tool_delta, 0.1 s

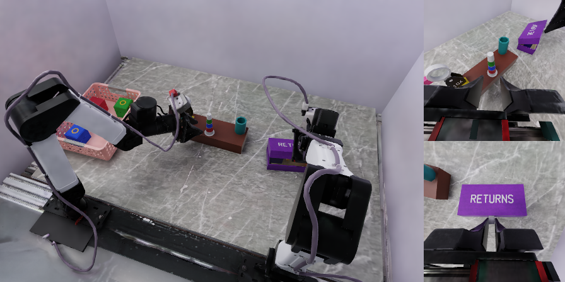R 262 708 507, 4 75 65, 100 3 -10, 14. L -54 694 618, 89 21 41, 41 2 -91, 43. Camera 799, 0 78 62, 100 1 0

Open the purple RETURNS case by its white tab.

R536504497497508499514 L500500500500500500501
